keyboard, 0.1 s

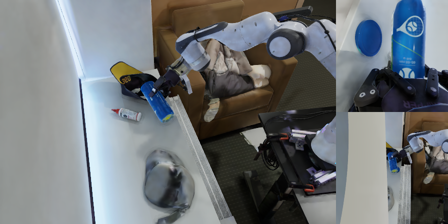R -72 889 860, -65 36 -66, -20 -93 -31, 73. Camera 973, 0 75 66, 100 0 0

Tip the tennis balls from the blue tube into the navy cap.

> f1 x40
